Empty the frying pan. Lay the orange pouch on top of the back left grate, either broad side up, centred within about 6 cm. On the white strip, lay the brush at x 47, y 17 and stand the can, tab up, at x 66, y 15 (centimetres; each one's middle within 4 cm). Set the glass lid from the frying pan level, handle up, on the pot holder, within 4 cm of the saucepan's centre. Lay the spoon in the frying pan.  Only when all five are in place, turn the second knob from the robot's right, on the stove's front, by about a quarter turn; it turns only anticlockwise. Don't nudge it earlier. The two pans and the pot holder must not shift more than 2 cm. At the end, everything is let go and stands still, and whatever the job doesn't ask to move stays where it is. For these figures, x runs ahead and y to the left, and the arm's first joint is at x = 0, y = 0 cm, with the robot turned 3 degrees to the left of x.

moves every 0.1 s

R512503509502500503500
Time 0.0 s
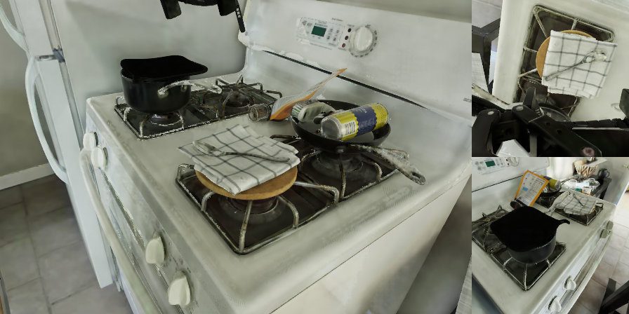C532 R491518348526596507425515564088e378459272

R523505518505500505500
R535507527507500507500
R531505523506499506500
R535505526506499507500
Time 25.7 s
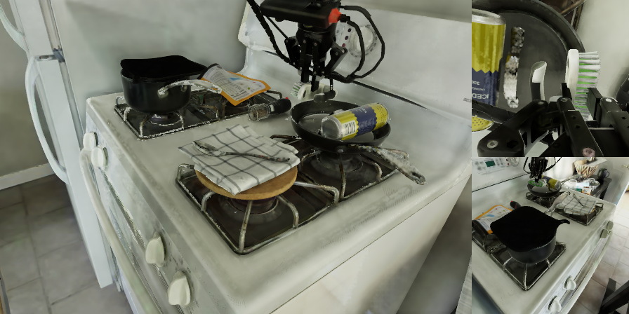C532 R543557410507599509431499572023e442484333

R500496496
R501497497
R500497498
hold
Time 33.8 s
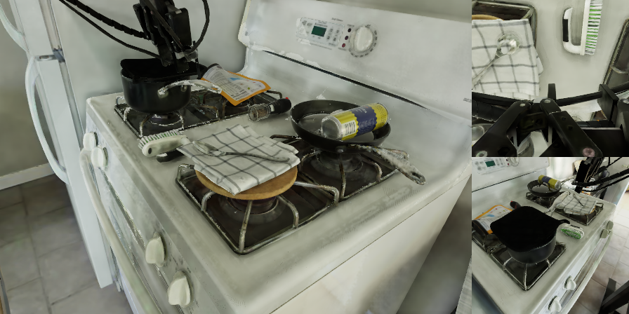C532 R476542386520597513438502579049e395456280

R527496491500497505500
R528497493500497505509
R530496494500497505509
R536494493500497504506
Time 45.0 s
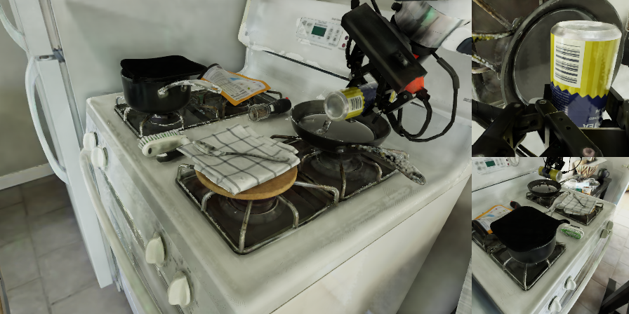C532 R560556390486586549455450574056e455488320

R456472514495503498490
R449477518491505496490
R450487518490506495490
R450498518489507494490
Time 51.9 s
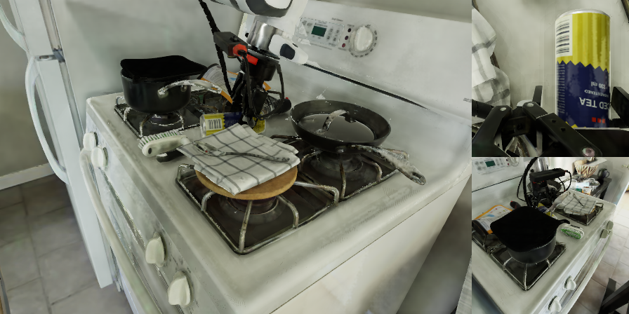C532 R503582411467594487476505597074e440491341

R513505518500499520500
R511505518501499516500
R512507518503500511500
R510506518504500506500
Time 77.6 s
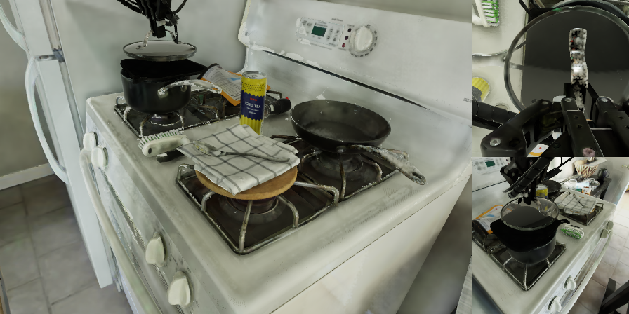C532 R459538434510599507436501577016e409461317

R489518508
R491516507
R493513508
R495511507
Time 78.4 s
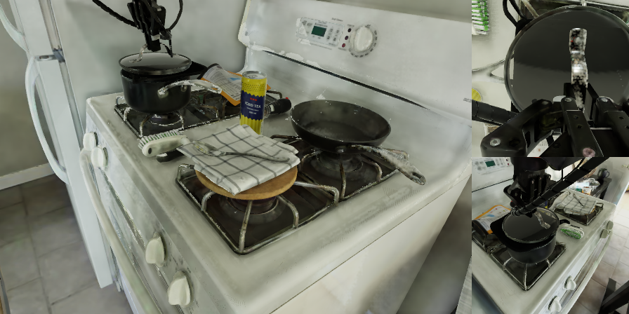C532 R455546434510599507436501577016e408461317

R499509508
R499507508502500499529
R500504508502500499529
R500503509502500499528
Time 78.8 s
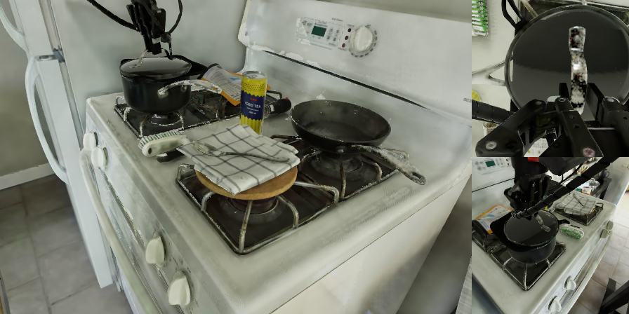C532 R455547434510599507436501577030e408461317

R500503508502500500519
R500504508502500500510
R500504507
R500505505
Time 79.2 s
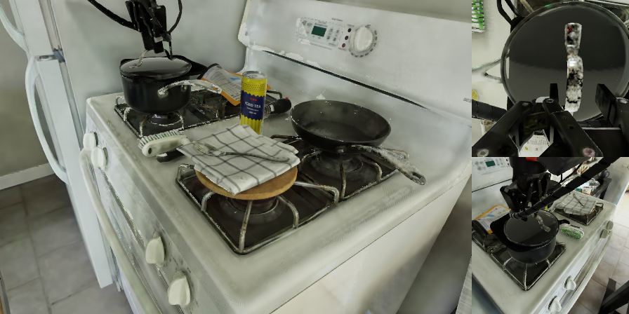C532 R455546435511599509436500577045e408461318

R500505503
R501504502
R501503501
hold
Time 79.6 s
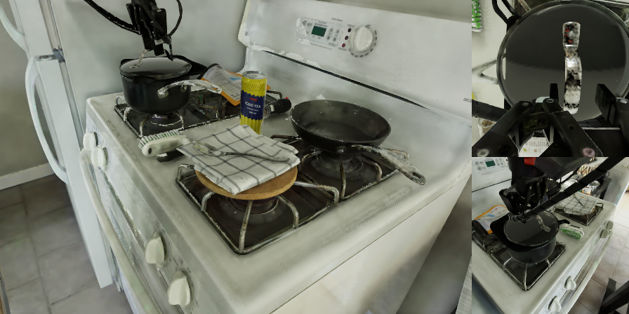C532 R455548436511599509436500577045e409461318

hold
hold
hold
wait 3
R501480496500501500500
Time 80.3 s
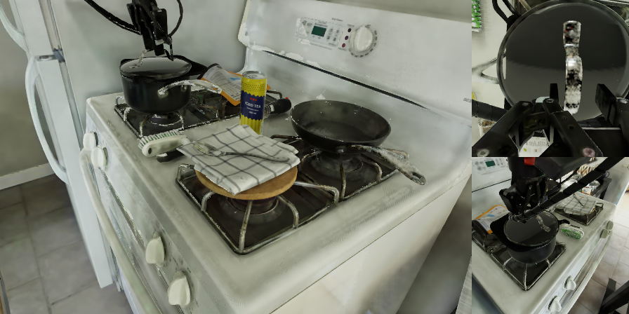C532 R456548436511599509436500577045e409461318

R503462492
R510463478499506501500
R517470465498510502500
R520482459498512503500
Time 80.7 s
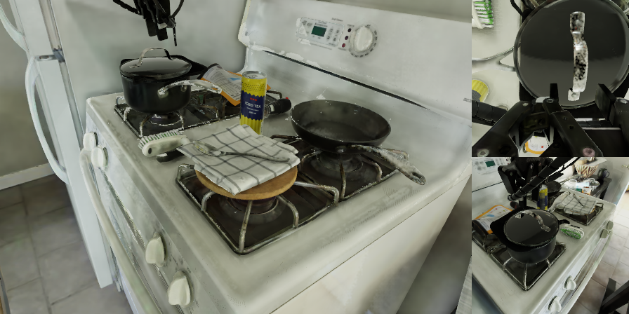C532 R460538433511599509441499580045e408460315

R522493454498513504500
R521499452498514504500
R519502450498515505500
R510502460498511504500
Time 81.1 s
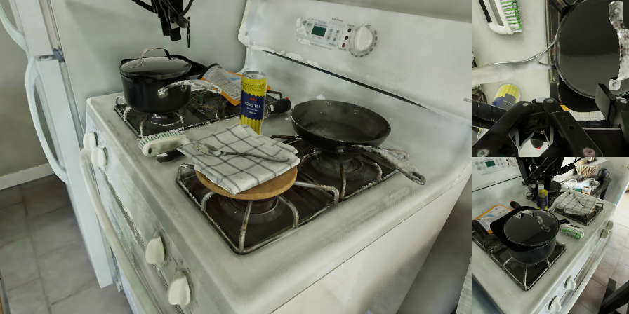C532 R469537422511599507452499588045e409459310

R509501460498511505491
R510501458498512505491
R514501454499514505494
R510501462499510504500
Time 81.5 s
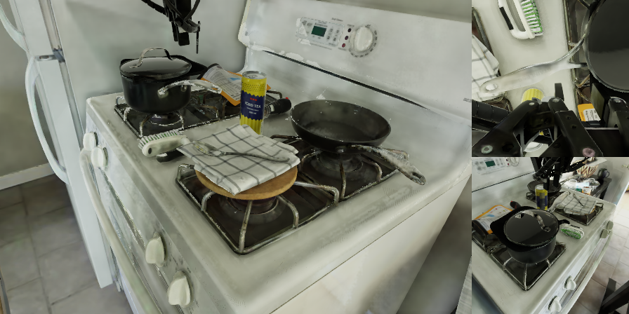C532 R476537412510599505463499593036e409458306

R510501460499511504500
R510501459499512505500
R514501454499514505500
R509501463499510505500
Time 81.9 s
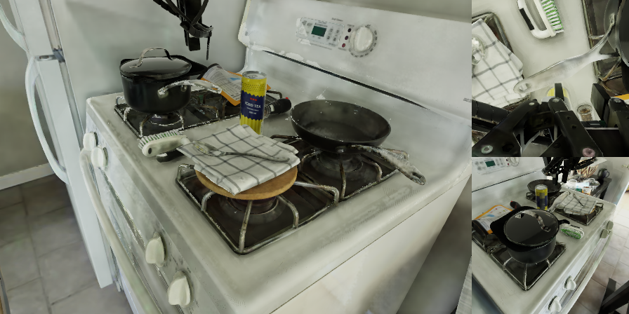C532 R483537403508600503474499597036e408457302

R509503462499510505500
R509505461499511505500
R512507457499513505500
R515510454499513505494
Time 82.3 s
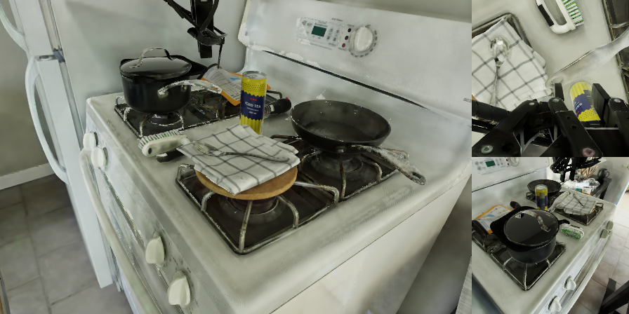C532 R489538393507600502485499599035e409457299

R516512453499513505494
R515514454500512505500
R513517457500512505500
R513520459500511505500
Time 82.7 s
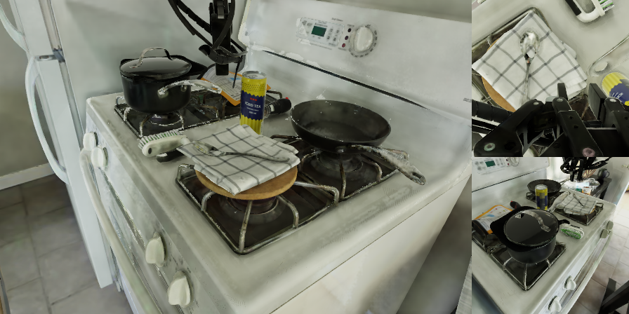C532 R497542380504600500498501600030e409456297

R512521463501510504500
R507518473502508503500
R506516478502506502500
R504514482502505502500
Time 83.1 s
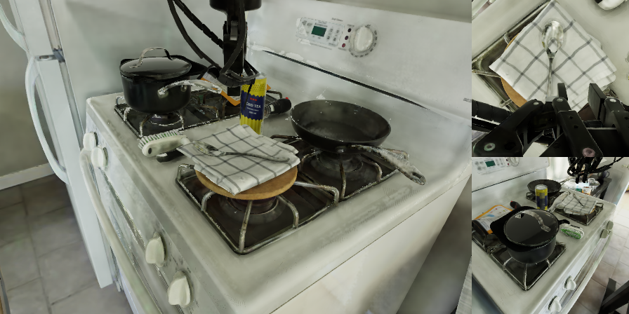C532 R502547371502600499505501600030e410456296

R503513484502505502500
R503512485502505502500
R502511487502504502500
R501510490501503502500
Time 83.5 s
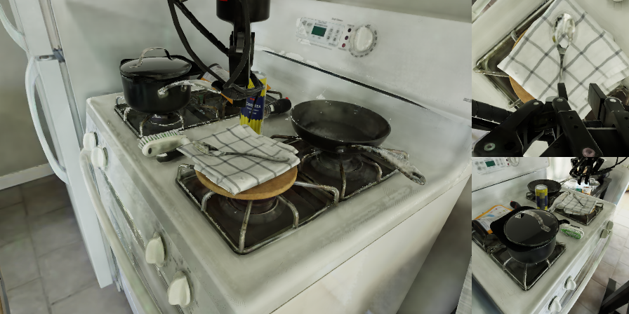C532 R504549367501600499509501600030e411456295

R500509492501503501500
R500509493501503501500
R501510493501503501500
R502510492501502501500
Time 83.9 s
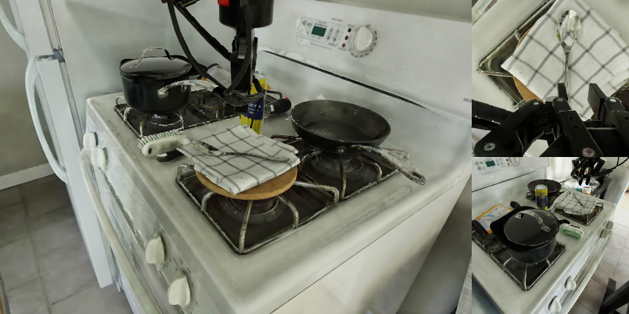C532 R505551365501600499512501599030e411457295

R501508493
R500507495
R498505497
R498505498
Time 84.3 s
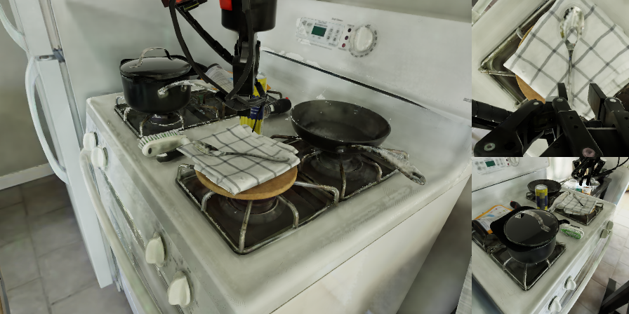C532 R506551364501600499513501599030e411457295

R497505499
R497505499
R497504499
R498502500
hold
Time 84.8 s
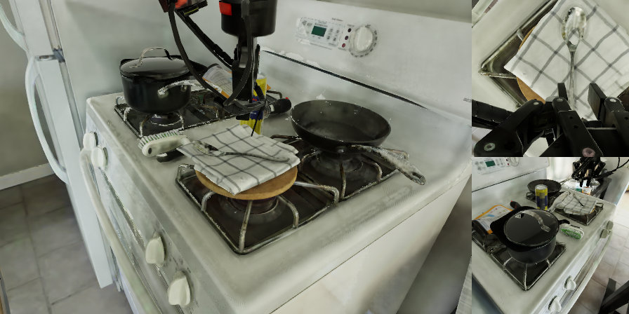C532 R506553363500600499513501599030e411457295

R498499501
R498499501
hold
hold
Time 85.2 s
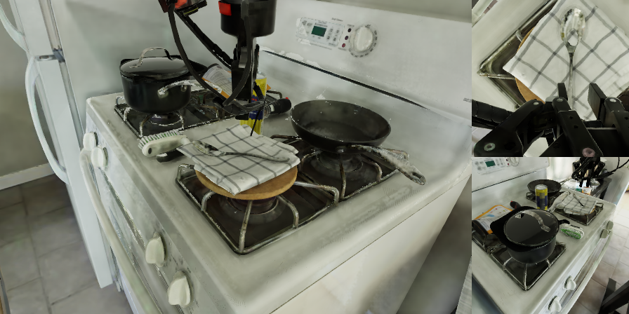C532 R505553363500600500513500599030e411457295

hold
hold
hold
R500514501500499500500
R500527502500497500500
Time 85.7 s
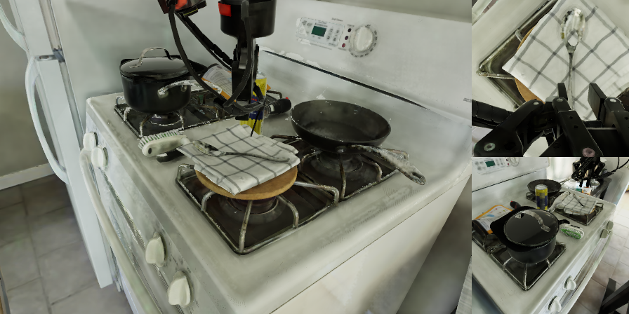C532 R505554363500600500512500599030e411457295

R501536502500496501500
R502537502500496501500
R504534502
R504528502
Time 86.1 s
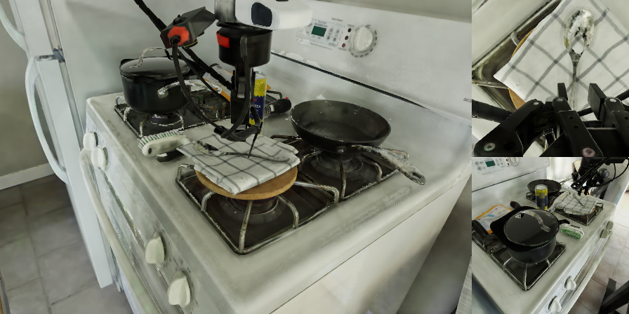C532 R505563364500600501508499600030e413457297

R504522502
R504518502
R504515502
R504514501
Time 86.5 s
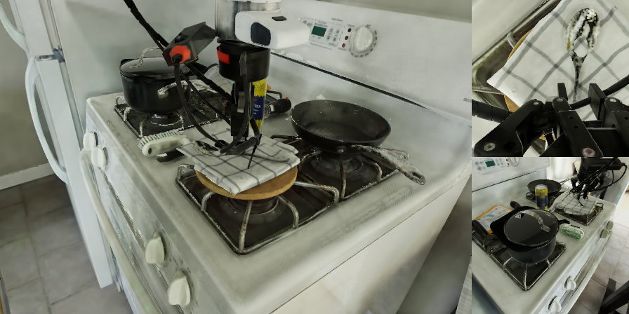C532 R505568364500600501508499600030e414457299

R504514501
R504514501
R504513501
R504510501
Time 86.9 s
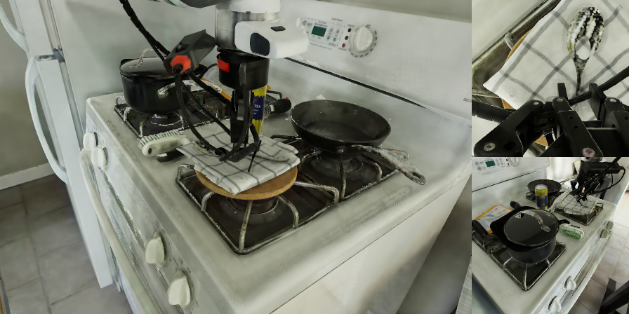C532 R505571364500600501508499600030e415458300

R504507501
R503505501
R503504501
R503503501
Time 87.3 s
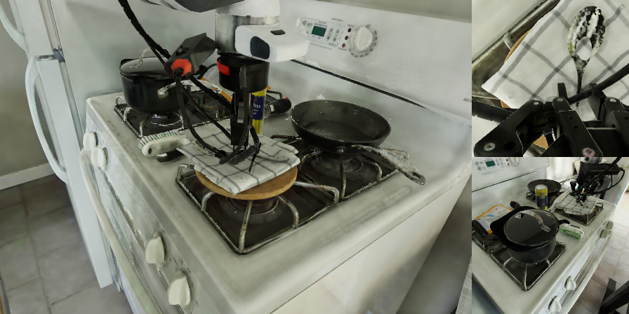C532 R505572364500600501508499600030e415458300

R503502501
R503501501
R503500501
R503499501
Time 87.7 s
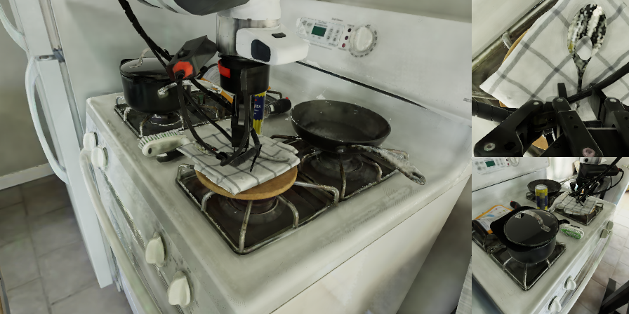C532 R505573364500600501508499600030e416458301

R502499500
hold
hold
hold
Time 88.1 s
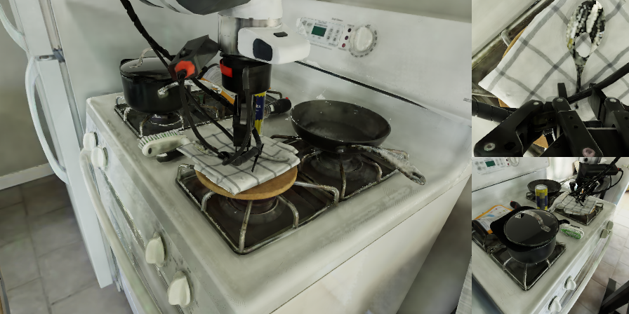C532 R506573364500600501508499600030e416458301

hold
hold
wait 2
R498499500499500500470
R498499500499500500470
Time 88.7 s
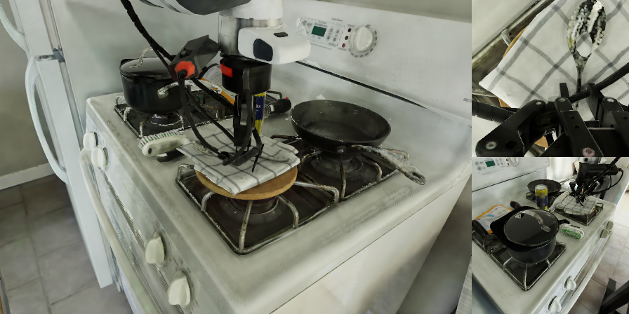C532 R506573364500600501508499600021e416458301

R499499500499500500474
R499499499499500500484
R500499498499500500493
R500499498499500500495
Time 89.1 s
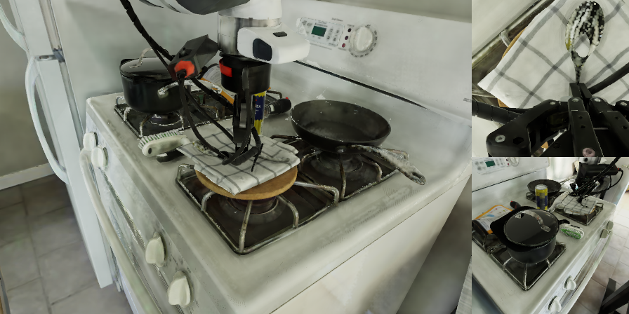C532 R506573364500600501508499600005e416458301

R500499498499500500495
R500500499499500500495
hold
hold
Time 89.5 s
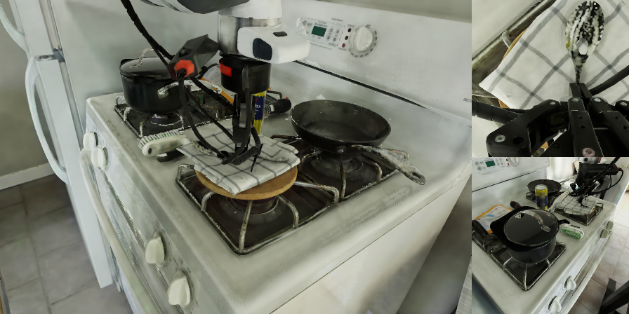C532 R505572364499600500508500600005e416458301

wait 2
R503476501
R506453503
R505455503
R502467502
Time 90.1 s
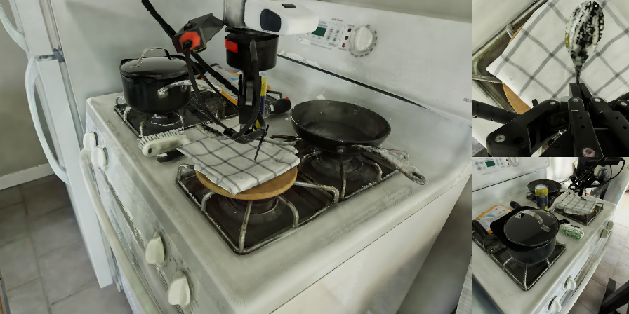C532 R507563365499600499507501600005e415458300

R499484499
R497496498
R497500499
R497500499
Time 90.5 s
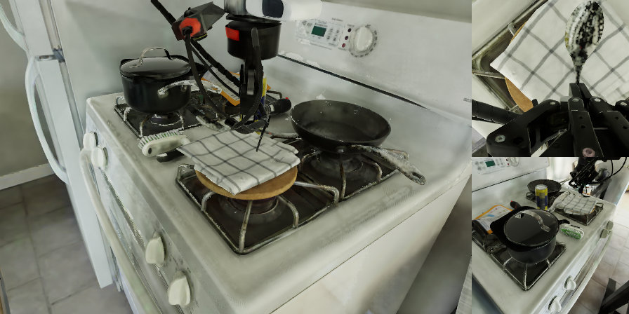C532 R508561365500600499507501600005e414458299

R497500500
R497500499
R497500499
R498500499
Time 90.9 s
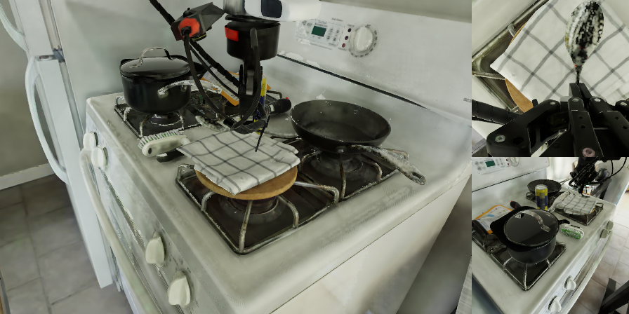C532 R507561365499600499508501600005e414458299

R498500499
hold
hold
hold
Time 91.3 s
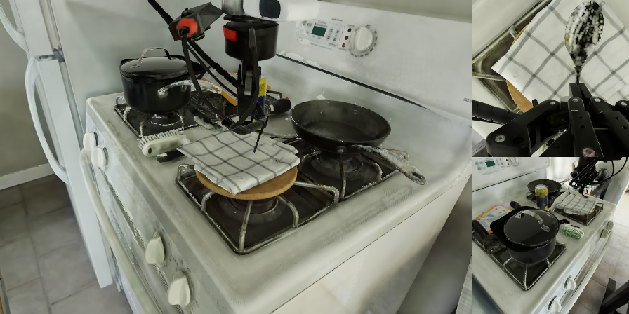C532 R507561365499600499508501600005e414457299

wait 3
R501501501
R514496509
R526492516
R537488522
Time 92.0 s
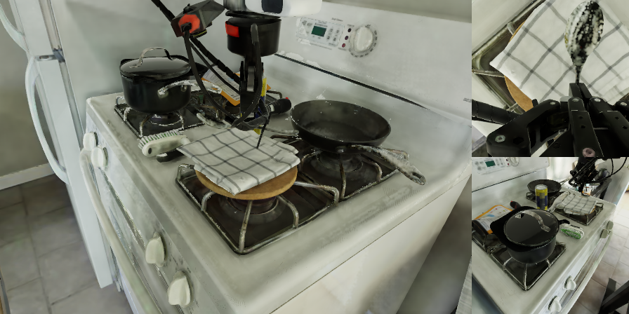C532 R509559366501600500508500600005e415458300

R545492527500502500495
R548497530
R548501532499502502495
R548504533499502502495
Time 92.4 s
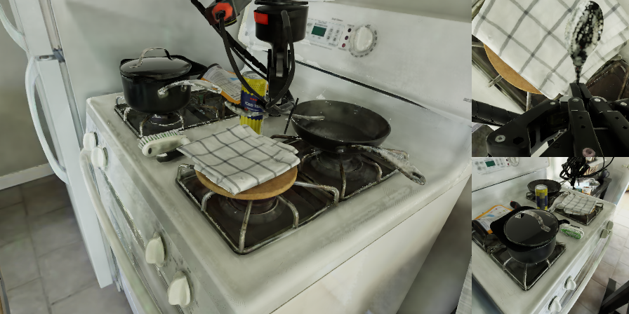C532 R521556373504600500511499599005e421461308

R548505535499502502495
R547505535500502502495
R547505535500502502495
R548505535500502502495
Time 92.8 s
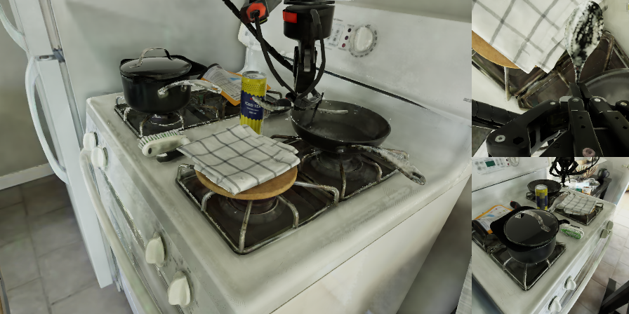C532 R533556380506600500514500599005e429468318

R547505535500502502495
R546509536500502502495
R546514537500502502495
R537515533
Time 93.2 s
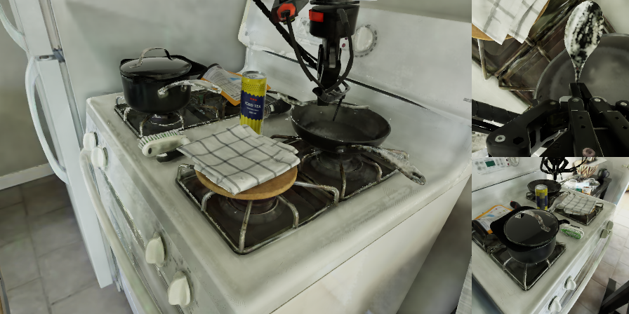C532 R544556387507600499517500599005e437475325

R533525532
R528531530500501502495
R520528525
R515529521
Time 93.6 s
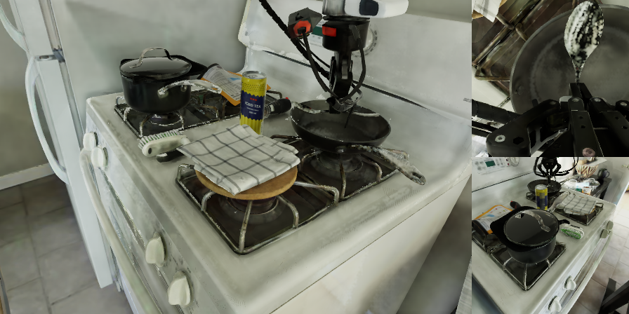C532 R553564393507600497518501598005e446487332

R510527519501500503495
R508524517502499503495
R507522515502499503495
R505519514502499503495
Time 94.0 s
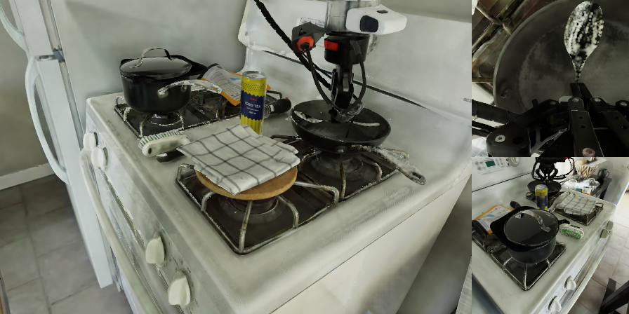C532 R556570395507600497519502598005e449492334

R503517513502499503495
R502516512503499503495
R501515512503499503495
R501515511503499502495
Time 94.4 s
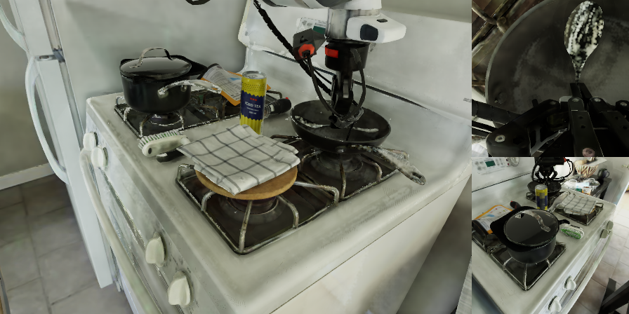C532 R556573395506600497519502598005e450494334

R501516511503499502495
R501514512503499502495
R501512511503499502539
R502510511503499501539
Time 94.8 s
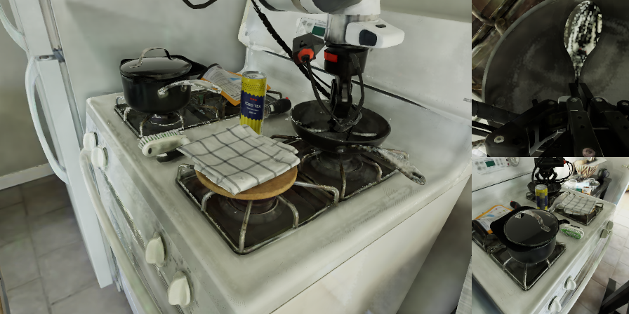C532 R556575395506600496519502598012e450495335

R502508511503499501537
R502508511503499501527
R501508511503499501518
R502507509502499501509
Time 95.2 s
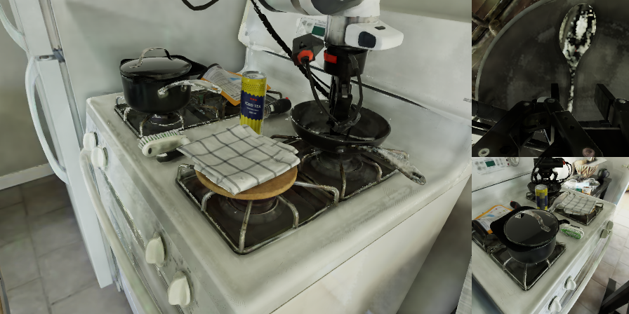C532 R556575397505600498519501598043e451495335

R502506506
R502503503
hold
hold
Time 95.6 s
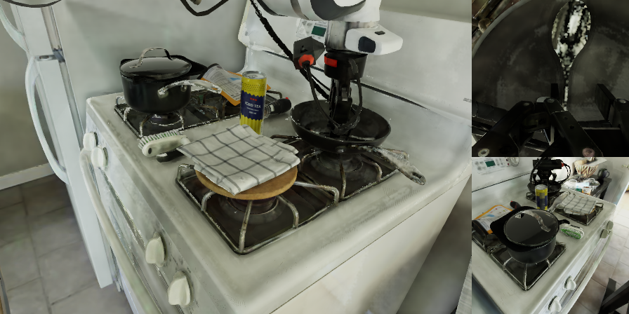C532 R557577398505600499519500598044e452497336

R499498499
R498498499
R497499499
R497500499
R497500499
R497500498
R497500498
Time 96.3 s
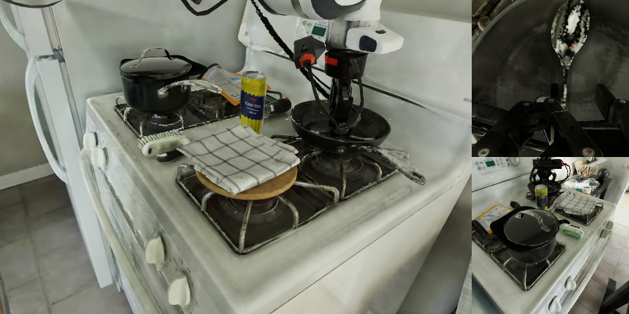C532 R557577398505600499518500598044e452498336

R498500498
R498499499
hold
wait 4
R496480497
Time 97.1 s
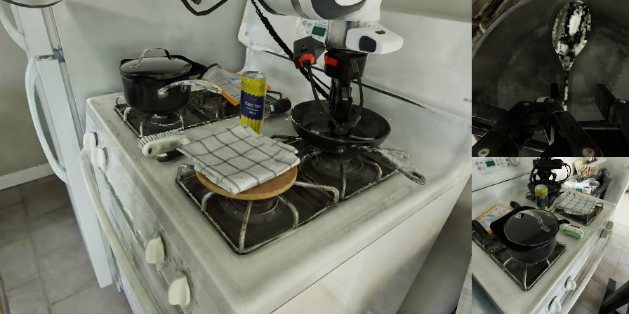C532 R557577398505600499518500598044e451497335

R493462495
R484447489500499500500
R477439483
R468452475499495499500
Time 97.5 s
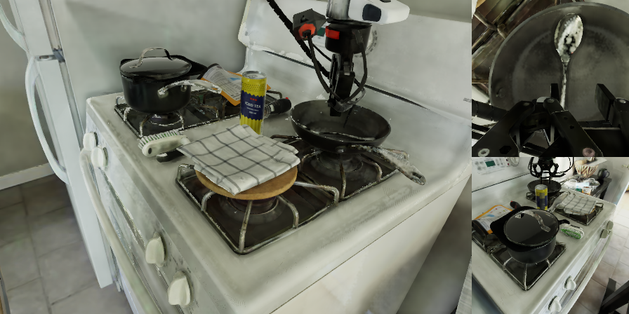C532 R553562397504600501517498598044e448490333

R461469468498492498500
R460486467498491498500
R458498466498490497500
R457504465499489496500
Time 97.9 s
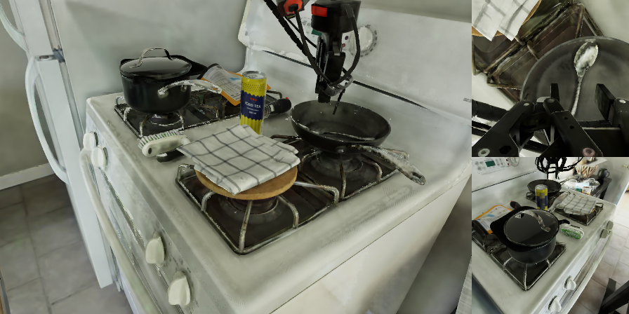C532 R543555390504600501509499600044e438477326

R456506464499488496500
R454505463500487495500
R454503463500486495500
R454502463501486495500
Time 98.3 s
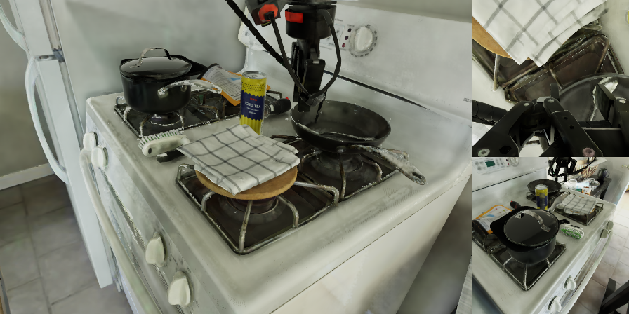C532 R531556381505600501497500600044e428467317

R454502464501486495500
R454502465501486495500
R455502466502486494500
R456502467502486494500
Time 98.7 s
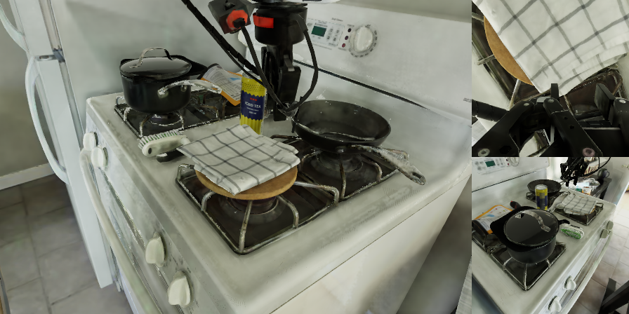C532 R519557372507600502484499599044e418460305

R456501467502486494500
R456501468502486494500
R457500469502486494500
R457500470502486494500
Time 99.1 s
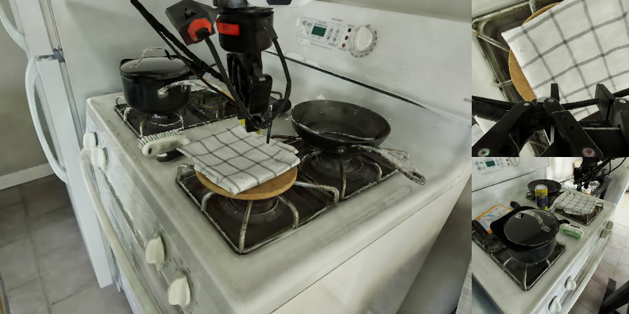C532 R506557363508600503471499596044e409456292

R458500471502486494500
R458500471503486494500
R459501471503486494500
R462502472503486494500
